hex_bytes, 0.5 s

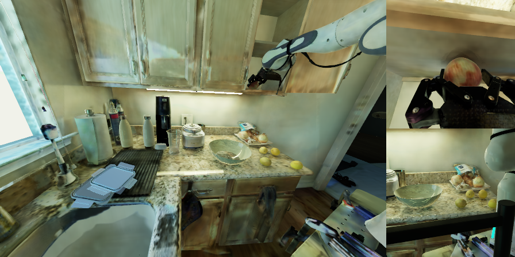R 511 -66 1007, -14 72 68, -98 0 -21, 88. Camera 473, 2 33 95, 100 -5 0

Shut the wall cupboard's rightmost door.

8DA83F5FF800800800001
